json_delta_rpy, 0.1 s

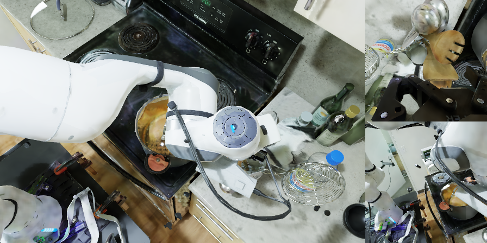R 526 -354 211, 33 0 -94, -19 98 -7, 85. Camera 208 -416 936, 34 29 -89, 66 -75 1

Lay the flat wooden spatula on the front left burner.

{"arm": {"position": {"x": 0.4, "y": -0.1, "z": -0.1}, "rotation": {"roll": -0.2, "pitch": -0.1, "yaw": -0.3}, "grip": 0.50}}
